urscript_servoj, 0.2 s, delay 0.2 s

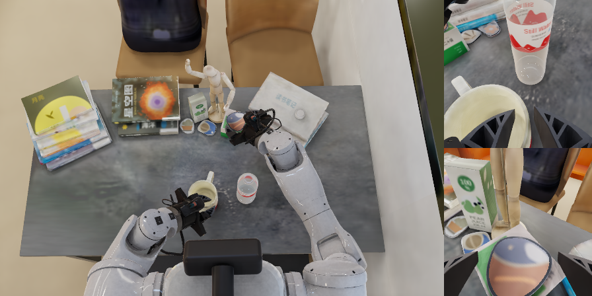R joints 105 71 -116 -86 13 37 16, 540 -49 94, 66 48 -58, 59 -81 0, 80. L joints 121 -57 -76 -135 11 40 -38, 260 46 117, 40 -58 -71, -86 -50 -7, 29. Camera 13 -9 1305, 34 1 -94, -1 -100 -2
servoj([1.8246, 1.2364, -2.0254, -1.5071, 0.2346, 0.6373, 0.2707]) # right
rq_move(27) # right
servoj([2.1095, -1.0018, -1.3181, -2.3513, 0.1909, 0.7011, -0.6633]) # left
rq_move(171) # left

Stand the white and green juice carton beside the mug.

servoj([1.7112, 1.1434, -1.9521, -1.7307, 0.2762, 0.7289, 0.2744]) # right
rq_move(26) # right
servoj([2.0371, -0.9788, -1.3655, -2.3938, 0.1515, 0.7884, -0.7344]) # left
rq_move(169) # left
